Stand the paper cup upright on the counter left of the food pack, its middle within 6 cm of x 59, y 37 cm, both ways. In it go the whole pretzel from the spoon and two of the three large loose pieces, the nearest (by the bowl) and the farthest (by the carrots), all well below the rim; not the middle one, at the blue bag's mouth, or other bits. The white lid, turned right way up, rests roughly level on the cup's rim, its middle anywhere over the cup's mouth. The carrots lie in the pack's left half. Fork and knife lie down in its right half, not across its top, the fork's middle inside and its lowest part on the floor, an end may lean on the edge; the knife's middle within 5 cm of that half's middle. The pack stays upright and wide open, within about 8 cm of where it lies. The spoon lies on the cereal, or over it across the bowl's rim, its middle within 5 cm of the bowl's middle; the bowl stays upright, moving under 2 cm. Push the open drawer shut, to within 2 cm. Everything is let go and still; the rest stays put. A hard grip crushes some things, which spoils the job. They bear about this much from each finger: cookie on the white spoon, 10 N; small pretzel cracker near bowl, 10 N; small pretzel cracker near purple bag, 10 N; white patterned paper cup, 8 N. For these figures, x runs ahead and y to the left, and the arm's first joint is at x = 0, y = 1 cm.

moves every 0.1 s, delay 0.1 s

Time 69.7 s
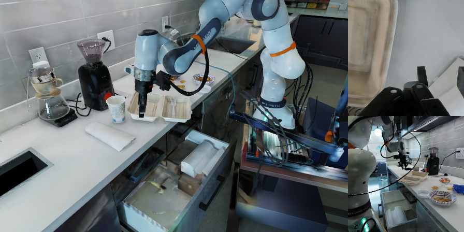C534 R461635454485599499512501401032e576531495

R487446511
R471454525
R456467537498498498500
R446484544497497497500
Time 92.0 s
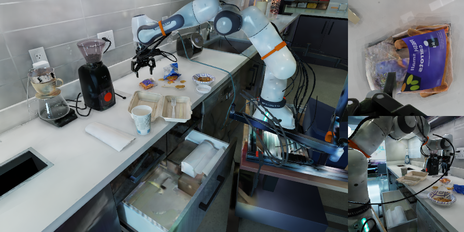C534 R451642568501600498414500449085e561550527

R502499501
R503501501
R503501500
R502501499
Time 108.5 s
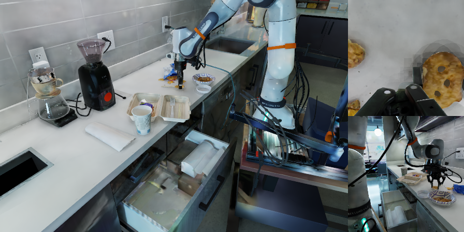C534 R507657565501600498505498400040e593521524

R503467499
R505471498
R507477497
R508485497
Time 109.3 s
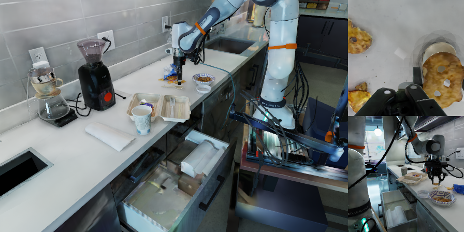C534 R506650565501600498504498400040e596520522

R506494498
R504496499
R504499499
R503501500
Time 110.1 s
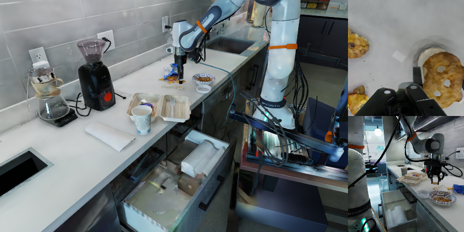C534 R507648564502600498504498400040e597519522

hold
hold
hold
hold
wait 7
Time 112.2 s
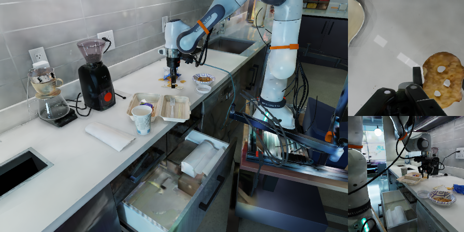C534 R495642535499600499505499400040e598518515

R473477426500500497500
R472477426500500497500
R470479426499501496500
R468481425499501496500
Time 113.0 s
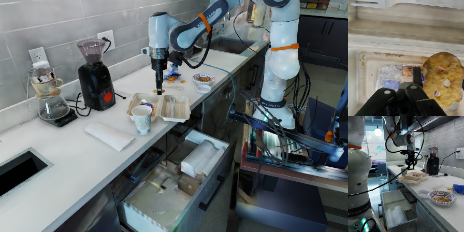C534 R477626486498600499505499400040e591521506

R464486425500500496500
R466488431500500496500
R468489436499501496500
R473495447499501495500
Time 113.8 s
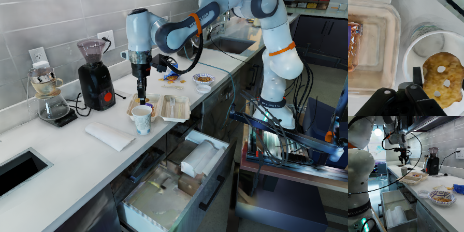C534 R464620455498600499505499400040e576531498

R497509496500500496500
R498504496500500497500
R499501496500500497500
R500501496500500497500
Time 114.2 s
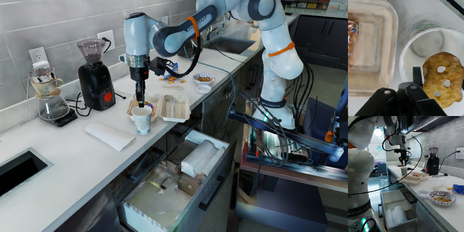C534 R463623455499600499505499400040e574533498

R500501496500500497500
R500502496500500497500
R500502497
R500502498
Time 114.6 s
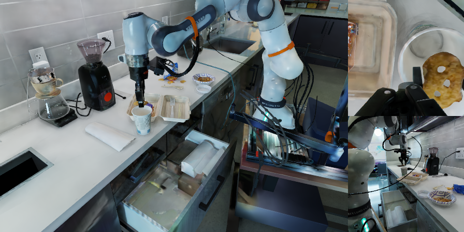C534 R463623454500600499504499400040e573533497

hold
hold
hold
hold
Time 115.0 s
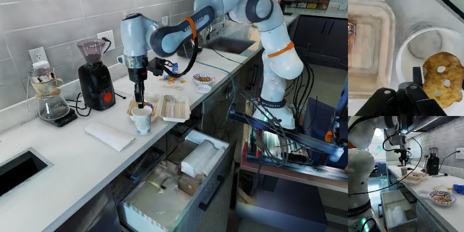C534 R462623454501600499504499400040e572534497

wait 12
R501507501
R501515501
R501521501
R499524501
R495525500
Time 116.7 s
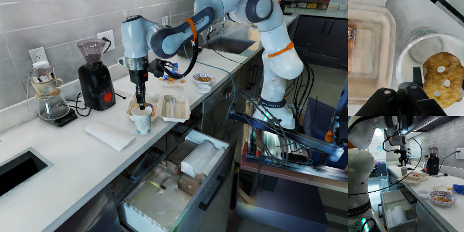C534 R464626454503600500505499400040e572535497

R493526500
R492524501
R491522501
R491517501499500503505
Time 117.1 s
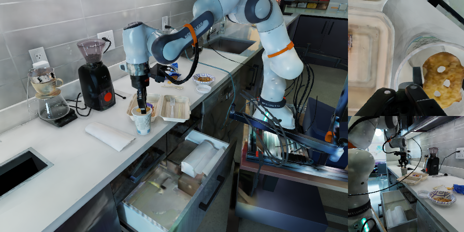C534 R465631454504600499504499400040e571535497

R491512501499500503505
R491508501
R491507501
R491506501
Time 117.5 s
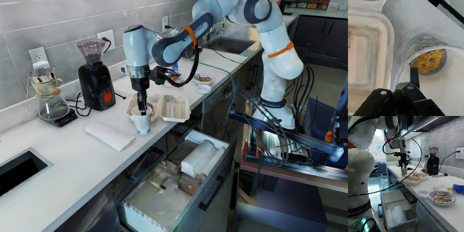C534 R464633454503600499504499400045e570536497

R493506501
R495505501
R497503500
hold
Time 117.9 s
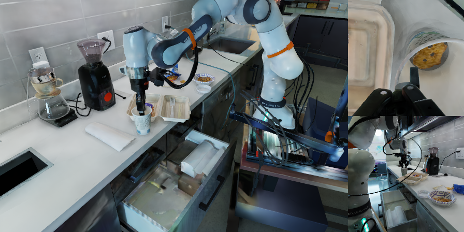C534 R463635454501600499504499400045e570536497

hold
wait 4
R500484500
R500470500
R502457516500500499511
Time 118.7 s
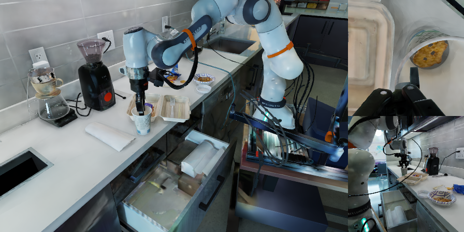C534 R462634454500600498504498400045e570536497

R506449532500499498511
R511464557500499498508
R514483574500499497500
R519502584499499496500
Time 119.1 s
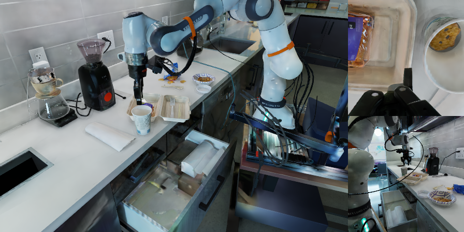C534 R460622464498600500504500400056e573533500

R523514587498499496500
R523518585498499497500
R521517583498499499500
R520515580
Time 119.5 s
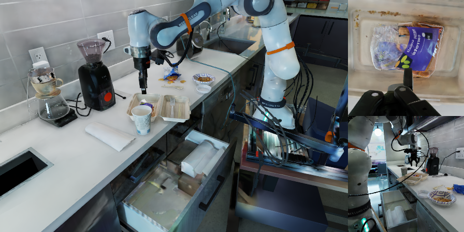C534 R462626493501600501503501400056e577529508

R519513579497499500500
R518513579497499500500
R517513579497499500500
R515513578497499500500
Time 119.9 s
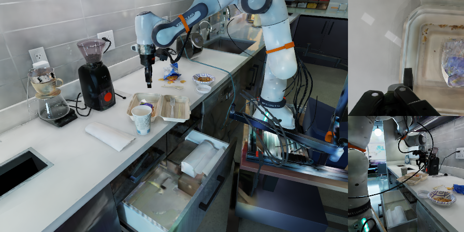C534 R466631520502600501503501400056e579528515

R514513577497499501500
R511515577497498501500
R508517577497498501500
R506519578497499501500
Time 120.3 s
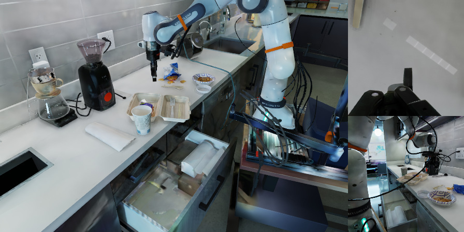C534 R470635547502600501503501400056e580529522

R503519579497499501500
R499518577497499501500
R496517575497499501500
R494516566497499501500
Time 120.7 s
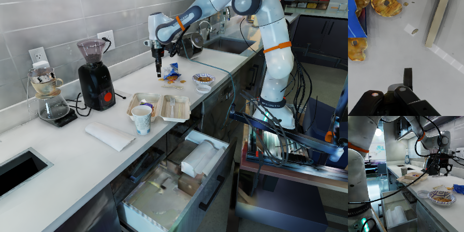C534 R475640573502600502503501400056e578532530

R493515558496499501500
R492512544496499501500
R492509534496498500500
R493505519497498500500
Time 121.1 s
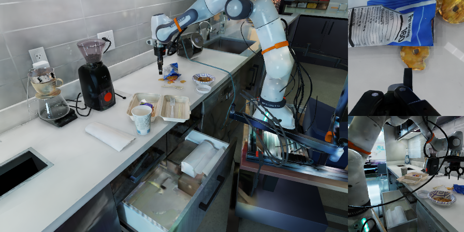C534 R476645594501600501503501400056e575539538

R493502509496499499500
R495500502496499499500
R496499500496499499500
R497499499496499499500
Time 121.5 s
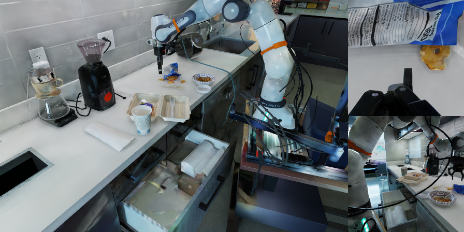C534 R475646597501600501503501400056e574541540

R498499498496499499500
R498500497496499499500
R498500497497499499500
R498500496497499499500
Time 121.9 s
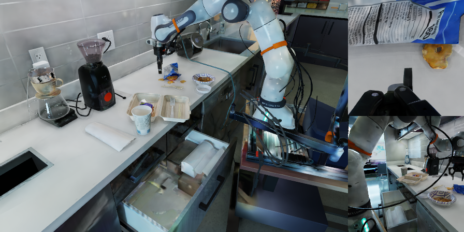C534 R474646598501600501503501400056e573542541

R498500497
R499500498
hold
hold
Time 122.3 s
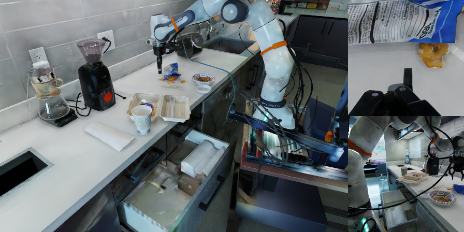C534 R474646597501600499504499400056e573543541

hold
hold
hold
hold
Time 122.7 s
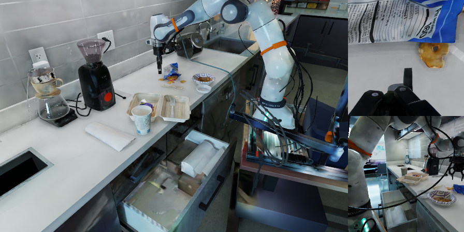C534 R474646597501600499504498400056e572543541

hold
R502509500500502500500
R503519500
R503526500
R502529499
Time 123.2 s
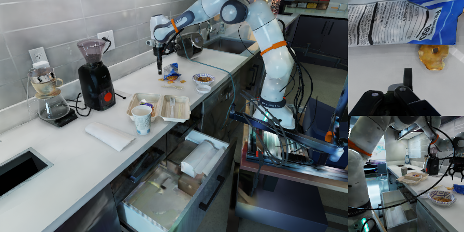C534 R474648597502600498504498400056e572544541

R499526500501502502500
R498522500501502502500
R498514500501502502500
R499507500501502502500
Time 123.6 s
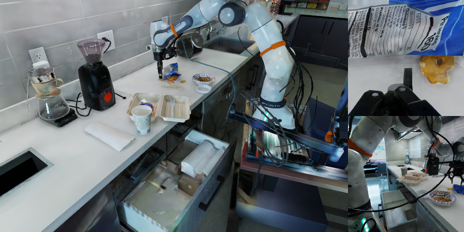C534 R475655597504600497504497400056e570546542

R498503500502502503500
R498501501502502503500
R498501500502502503500
R499501500501502502500
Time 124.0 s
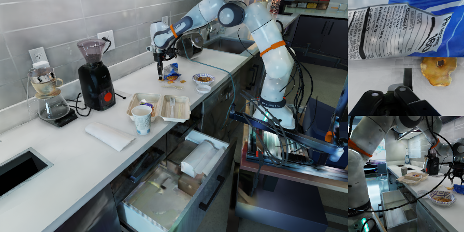C534 R475656597503600497504497400056e570547542

hold
R501500498
R502499498
R502498498
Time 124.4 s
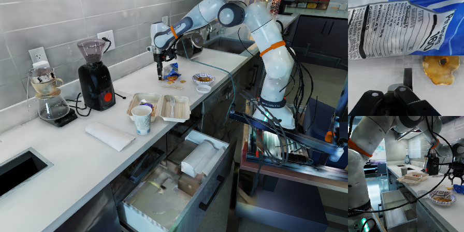C534 R474657597502600498502498400056e570547542

R502497498
R501497499
R501498499
hold
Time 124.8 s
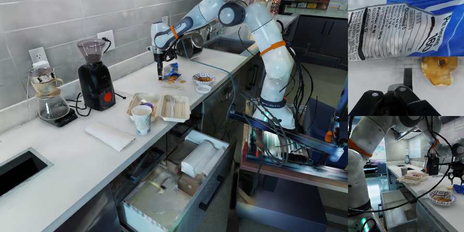C534 R475656597502600498502498400056e570546542

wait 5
R499503500
R499506501
R500509501
R499510502
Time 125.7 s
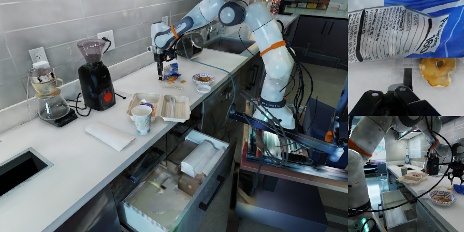C534 R475656596502600498502498400056e570546542

R498512502
R497511503
R497511503
R496511503
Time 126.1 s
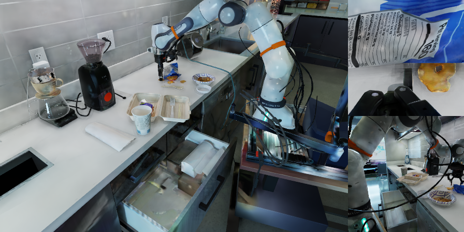C534 R476658596502600498502498400056e570546542

R496511504
R496511504
R496511504
R496511504
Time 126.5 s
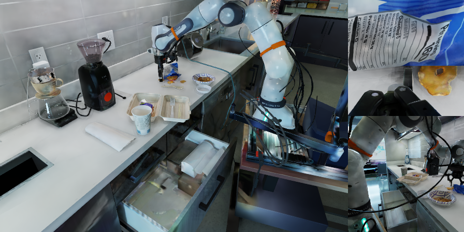C534 R476659596502600498502498400056e570546542

R496511504
R496511504
R496511504
R500500500
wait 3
R500500500500500500480
R501500500500500500480
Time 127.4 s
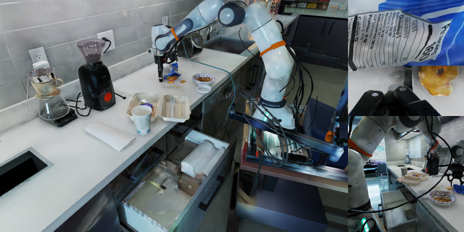C534 R475660596502600498502498400055e570546542

R501501499500500499484
R502502498499500499494
R502503498
R502503498
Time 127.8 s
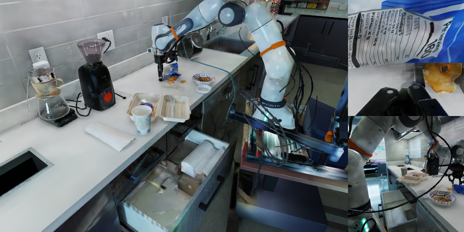C534 R475659596501600498502498400037e570546542

R502503498
R502503498
R502503498
R502503498
R502503498
R502503498
R502503498
R502503498
R502503498
R502503498
R502503498
R502503498
R502503498
R499502498
R496501498
R493500499
R491499499
R488499500
R487498502
R488498504
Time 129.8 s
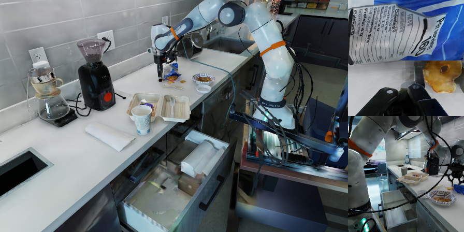C534 R474659595501600498502498400037e570547542

R489498505
R490488506
R491478506
R492474506
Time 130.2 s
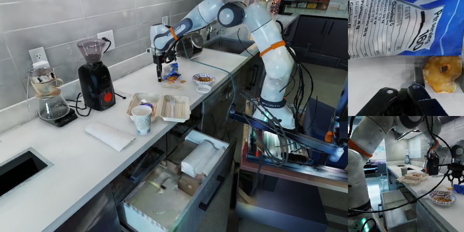C534 R473658594502600497502497400037e570547542

R492472506
R495476506
R496481505
R497485504
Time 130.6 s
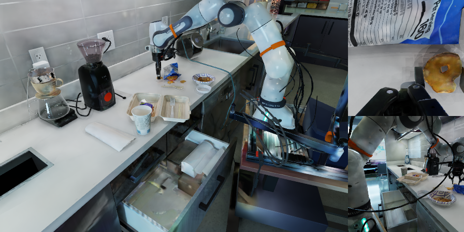C534 R472655595502600497502497400037e570547542

R498487504
R498488504
R498488504
R498489504
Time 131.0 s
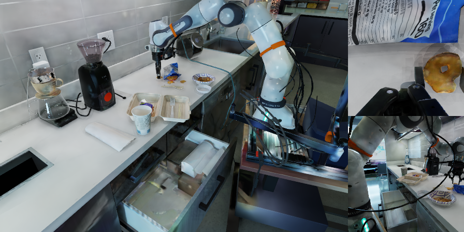C534 R472653595502600497502497400037e570547542

R498492503
R499496503
hold
R501502501
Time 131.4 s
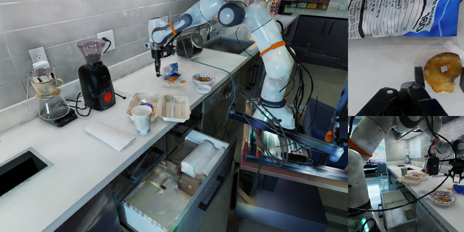C534 R471651596502600497502497400037e570547542

R501502501
R500502500
R500502500
R500502499
R500502499
R500502499
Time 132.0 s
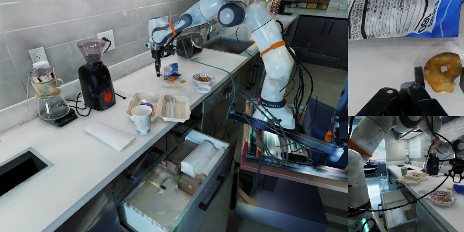C534 R471650596502600497502497400037e570547542

R500502500
R500502500
hold
hold
hold
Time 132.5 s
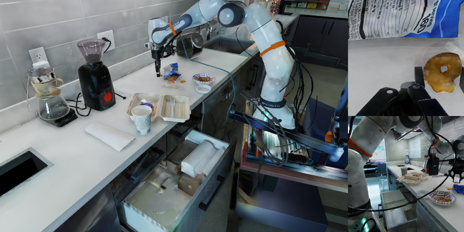C534 R471651596502600497502497400037e569547542

R499497489
R498495477
R497489454
R498483436
R498477420
